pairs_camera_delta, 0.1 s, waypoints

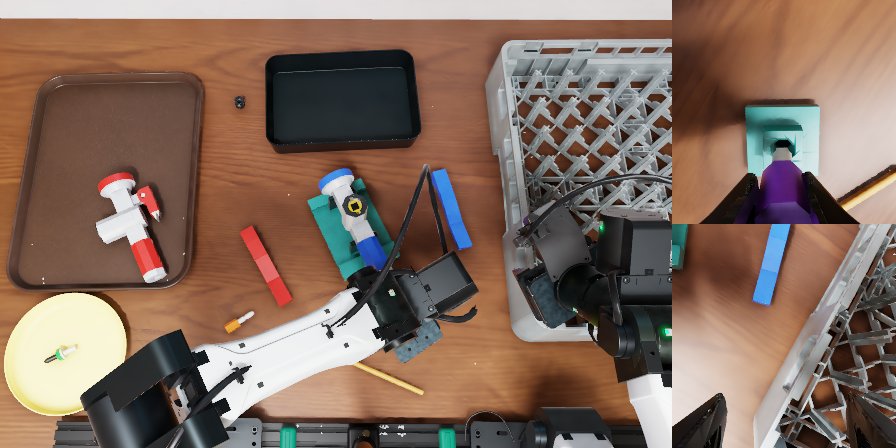R 266 55 738, -15 -19 97, 86 -50 4, 56. L 104 137 811, 23 19 95, 53 80 -29, 20. Camera 898, 0 -34 -94

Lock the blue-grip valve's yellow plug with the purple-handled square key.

R: position x=+0 y=+0 z=+0 rotation rx=-0.3 ry=-0.1 rz=-0.2 grip=+1 | L: position x=+1 y=-1 z=-2 rotation rx=+0.2 ry=+0.3 rz=-0.1 grip=-11
